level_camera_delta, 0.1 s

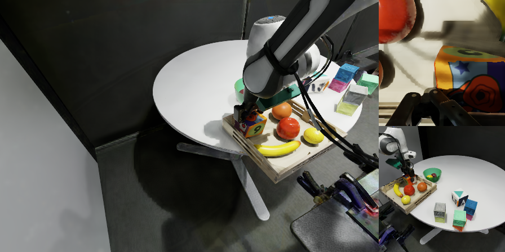R 183 501 498, 0 100 0, -90 1 -43, 69. Camera 554, -6 71 70, 100 8 0

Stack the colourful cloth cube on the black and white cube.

R508458504500501500460
